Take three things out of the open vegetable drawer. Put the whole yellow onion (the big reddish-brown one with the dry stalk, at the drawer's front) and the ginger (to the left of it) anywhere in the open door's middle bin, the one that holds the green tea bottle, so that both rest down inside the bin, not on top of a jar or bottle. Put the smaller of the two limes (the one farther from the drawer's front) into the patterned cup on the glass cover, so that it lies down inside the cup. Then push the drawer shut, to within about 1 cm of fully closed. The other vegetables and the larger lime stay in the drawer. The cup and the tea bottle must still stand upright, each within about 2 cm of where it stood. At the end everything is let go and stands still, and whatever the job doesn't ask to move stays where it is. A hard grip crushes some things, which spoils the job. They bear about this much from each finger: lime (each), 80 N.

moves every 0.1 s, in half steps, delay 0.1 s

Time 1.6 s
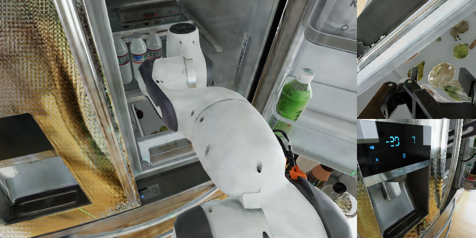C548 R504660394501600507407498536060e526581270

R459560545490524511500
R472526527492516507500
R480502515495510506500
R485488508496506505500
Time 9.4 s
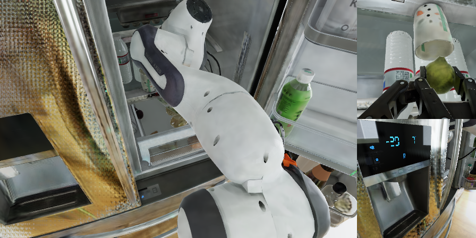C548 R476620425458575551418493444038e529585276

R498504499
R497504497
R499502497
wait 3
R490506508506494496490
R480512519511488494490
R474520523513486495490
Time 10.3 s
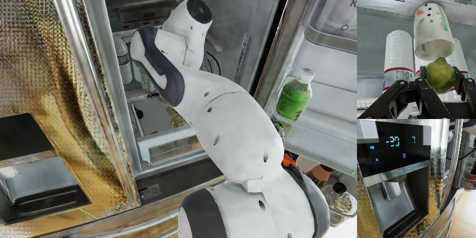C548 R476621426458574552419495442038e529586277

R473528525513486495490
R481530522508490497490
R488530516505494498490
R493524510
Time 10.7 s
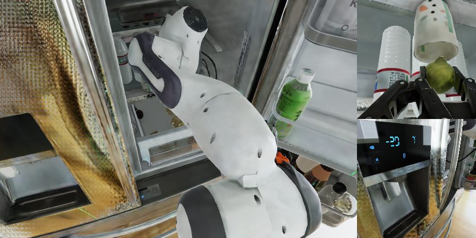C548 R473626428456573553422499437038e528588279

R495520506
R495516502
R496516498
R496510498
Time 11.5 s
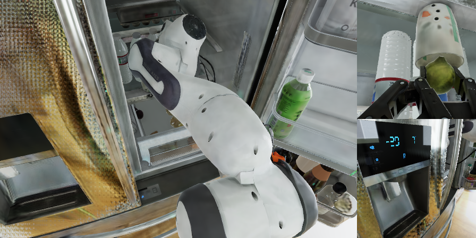C548 R472629430456572554422499437044e528589280

R499500497500498500512
hold
hold
hold
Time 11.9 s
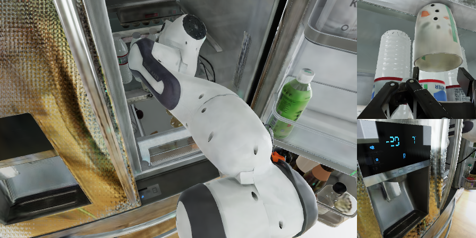C548 R472629429456572553423500436056e528589279

hold
R509486476488506501500
R517470455476510504500
R527476429460518506500
R536482409448526507500
R541512407443534504500
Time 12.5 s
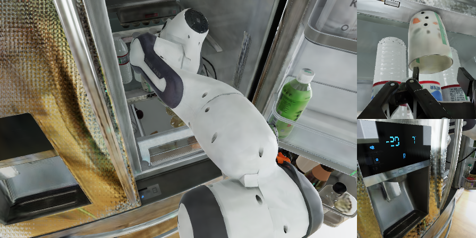C548 R474627423455577545420489441056e529587277

R543544407440538501500
R540586408436544495486
R539618410432548490486
R536640413429550482474
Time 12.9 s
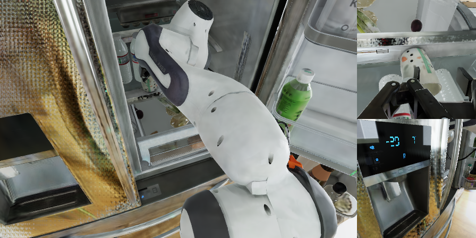C548 R478635410459587527413471461045e529585275

R534648417428550480484
R528646429433548478472
R525640441436544477479
R523612460451536477474
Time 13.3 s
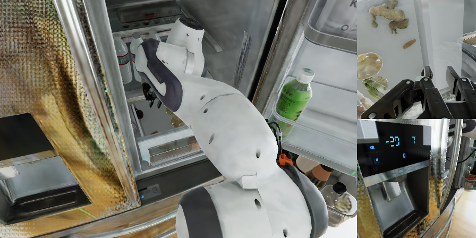C548 R480657396468595501406468490017e528588278

R519584478463530481483
R516544494477522483486
R516516503487516485493
R516500508493510486500
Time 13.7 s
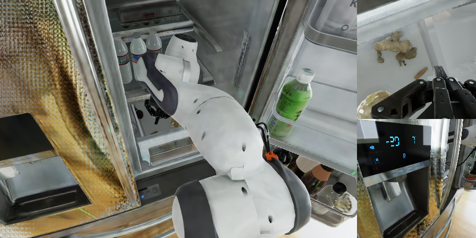C548 R481668392471595489404471503000e527592282

R515494509497508488500
R514496509497508488500
R515500507497508488500
R510502507498506490500
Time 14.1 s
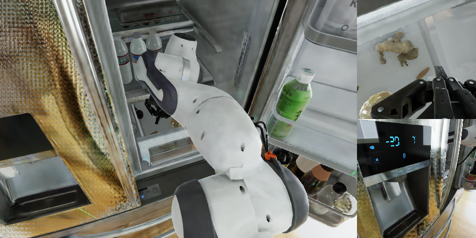C548 R482667393473596489404474505000e526593283

R506502507499504493500
R504502506
R503500503
hold
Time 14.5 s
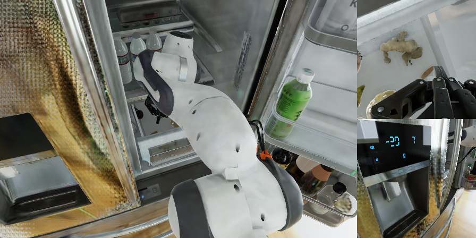C548 R482667394476597489403477507000e525594284

hold
hold
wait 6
R499522488491506500500
R498544481484512497500
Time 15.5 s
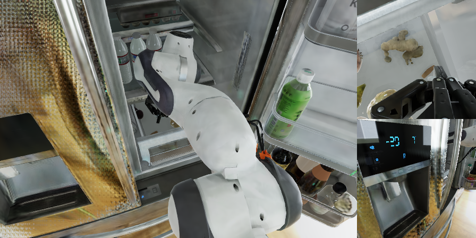C548 R483667393476596488403477507000e525595285

R497576474474520495500
R493600472468526494500
R491610472464528492500
R488610474465530490500
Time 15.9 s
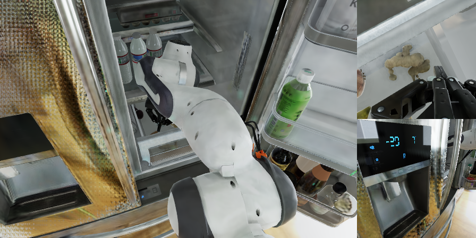C548 R483679388478595476403483520000e524599288

R487594476469528490500
R487580476471526491500
R487560476476524491500
R489548477479522493500
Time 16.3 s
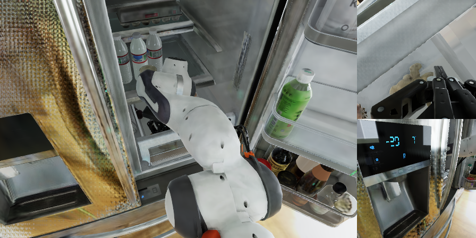C548 R483693382481591464406494533000e523606292

R490536478484520492500
R490530478486518491500
R490524478490516493500
R491520481492514494500
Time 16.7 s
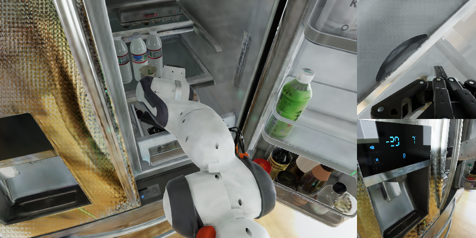C548 R483698379483590459409501541000e522609294

R508514493497512492500
R524510505501508489500
R539506516503506488500
R547504522506502487500
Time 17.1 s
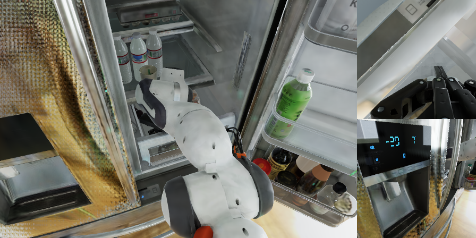C548 R485700379485590459410505544000e521609294

R551504528509500486500
R551502533510500489500
R549502536510500492500
R550502539511500494500
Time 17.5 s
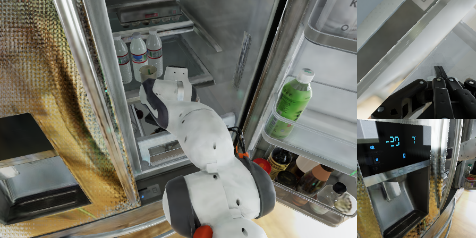C548 R493699382490592461411509545000e522609294

R546504539511500496500
R544506538510498498500
R527494528503498493500
R511484518496498485500
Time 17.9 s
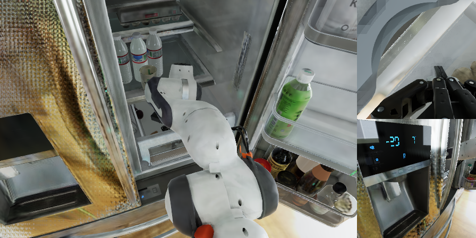C548 R499698385492593464412511546000e523611295

R500470515493504481500
R493460519495512478500
R488466530502524481500
R485476537507532485500
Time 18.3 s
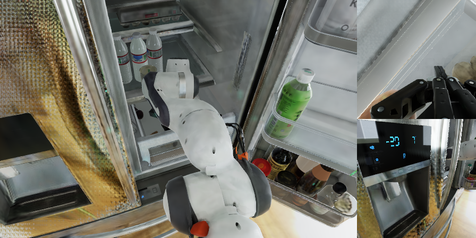C548 R499693386498592461415519549000e522615296

R481488542511540490522
R475496544514544493522
R467500542515550496539
R462500544517552497530
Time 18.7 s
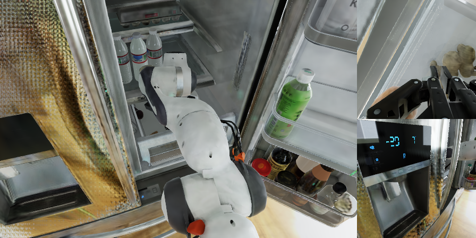C548 R497690391497594467428521566019e520617297

R461500537516554499540
R463498531518556499533
R467498518517554501540
R475496506514552502535
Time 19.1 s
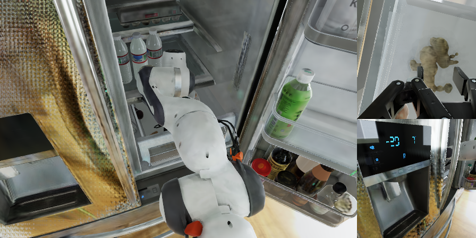C548 R491691398492597477448515584054e519615296

R482492492511546505531
R488492483508540506522
R494494480506528505514
R499496479504518506505
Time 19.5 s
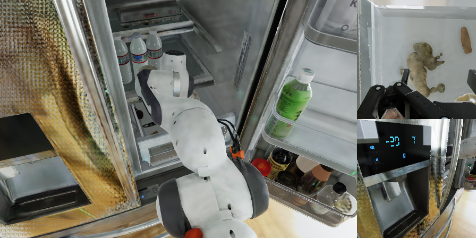C548 R489690399488598484464511593085e519609293

R499498482502510505500
R498500486502508505500
R496500489500506504500
R495500491502506505500
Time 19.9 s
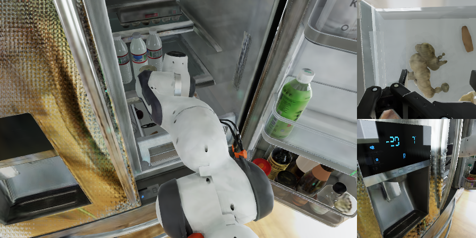C548 R489690398487598485467510594085e519605291

R496500489
R499504488
R501506489
R501506494
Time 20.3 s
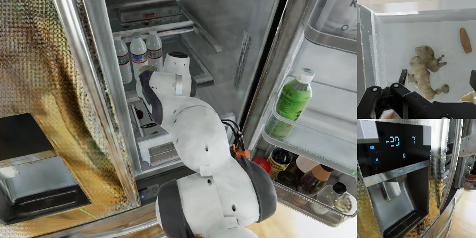C548 R489689397485598486469508595085e519603289

R501504498
hold
R498500504
R498500504
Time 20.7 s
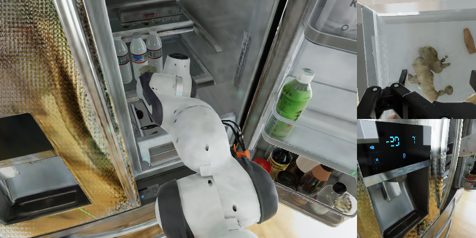C548 R489690396485598486469509595085e519603289

R500500504
R500500504
R500500504
R500500504
R500500504
R500500504
R492516516506492505500
R483532527512486512500
R482548516508494515500
R482564496502504514500
R490560480497512507500
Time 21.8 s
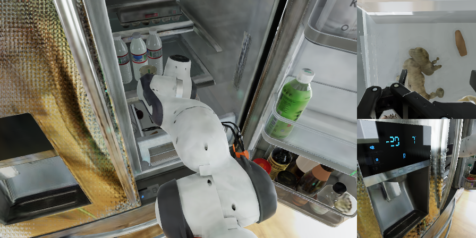C548 R487694399481598490468503595085e519603289

R495550473493516501500
R496536471492518498500
R493528472494518495500
R492524474494516495500
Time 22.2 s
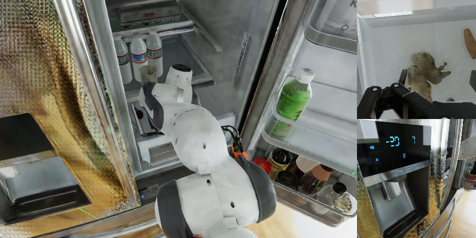C548 R487700397480597489475506597085e518603289

R496522476494514493500
R500514480496510494500
R505510485498506495500
R506506487
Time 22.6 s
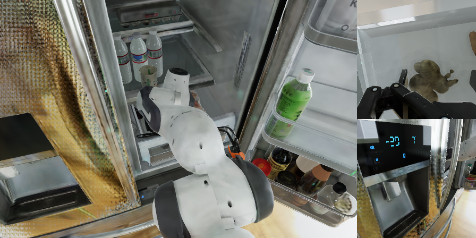C548 R486702395481597488481508598085e518603289

R505504489
R505502489
R505502489
R505500489499500497460
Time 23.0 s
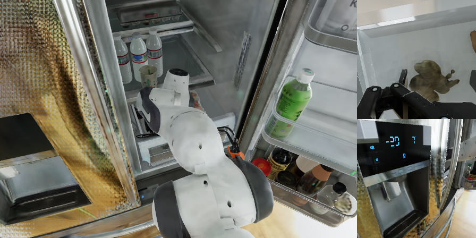C548 R486703395481597488481508598085e517603289

R504498491499500497460
R505498494501500498460
R505502494499500497460
R503506495498500499460
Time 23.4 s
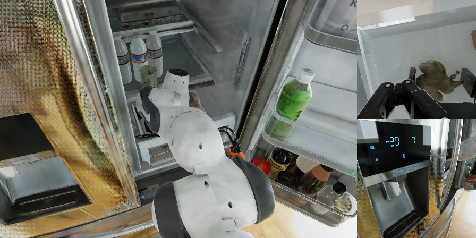C548 R486702394482598488482508598060e517602288

R501506498498500499460
R501490507504494502460
R500472513507490503460
R501456521510486507490
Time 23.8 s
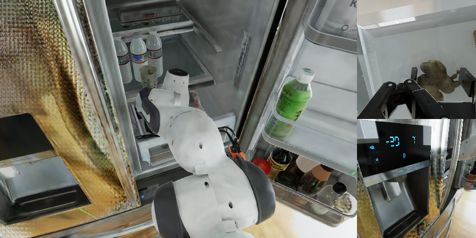C548 R486702394482598489481508598060e518601288

R499442526514484509490
R501448522512486508490
R501462518507490508490
R499476511504492506490
